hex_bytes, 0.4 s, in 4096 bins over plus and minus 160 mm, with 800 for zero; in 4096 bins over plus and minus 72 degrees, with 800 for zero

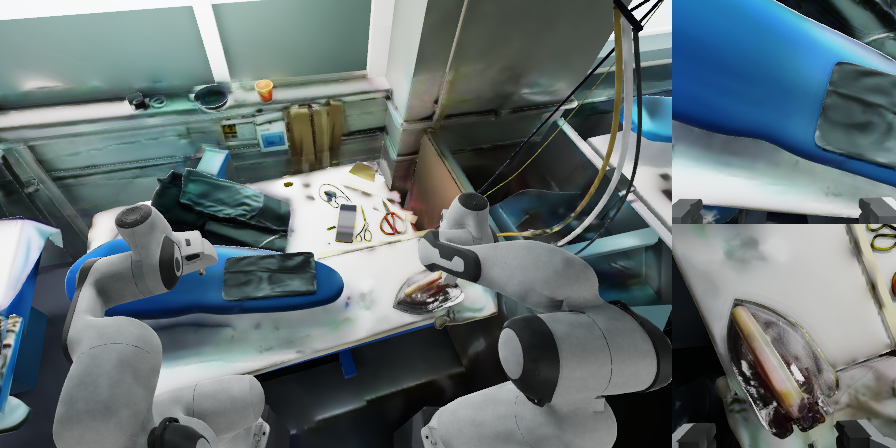R 321 982 547, -1 100 0, 12 0 99, 62. L -393 874 434, 0 100 3, 93 -1 36, 78. Camera 1210, 0 82 57, 100 0 0

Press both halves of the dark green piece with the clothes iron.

7F9805A528107EE50D4607E75F47FD80380473A000
